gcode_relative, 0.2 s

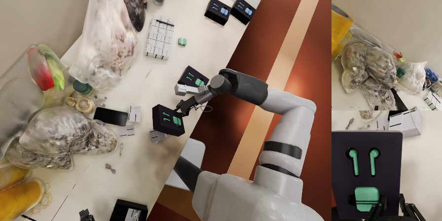R 249 -314 118, 37 54 -76, 28 -84 -46, 24. L 486 186 195, 69 -69 -20, -42 -61 67, 35. Camera 409 -186 782, -15 -18 -97, -93 -31 20

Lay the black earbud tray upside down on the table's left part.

T1 G91 G1 X6.2 Y17.3 Z1.6 A2.1 B-0.4 C0.1 S0.0
T2 G91 G1 X-4.6 Y-2.5 Z2.1 A-2.4 B1.1 C-1.7 S35.8
